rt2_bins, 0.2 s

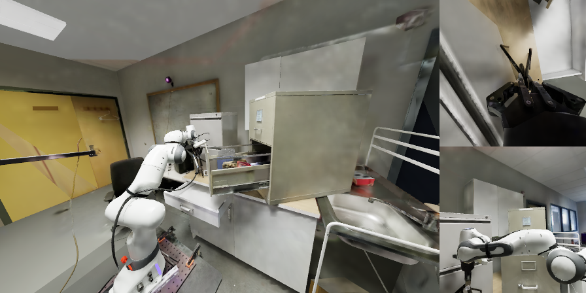R 733 308 239, 21 -5 -98, -95 24 -21, 17. Camera -172 -558 637, 81 54 -23, 54 -84 -4

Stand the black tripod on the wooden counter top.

0 128 128 122 129 125 120 255
